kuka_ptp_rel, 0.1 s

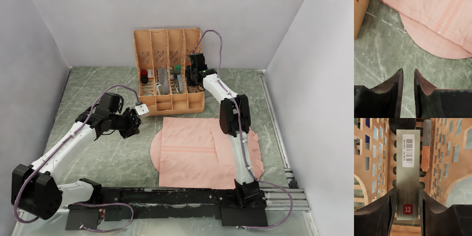R joints 19 140 120 -26 6 7, 589 -121 66, 69 12 -71, 16 -99 -1, 30. L joints -21 71 53 -36 28 33, 254 134 150, 32 -65 -69, -90 -44 0, 13. Camera -169 -1 947, 52 -3 -86, -1 -100 3

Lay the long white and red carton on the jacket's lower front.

R: PTP_REL {A1 0.05, A2 -0.56, A3 2.92, A4 -3.55, A5 0.06, A6 -0.02}
R: GRIP(0.0)
L: GRIP(12.1)
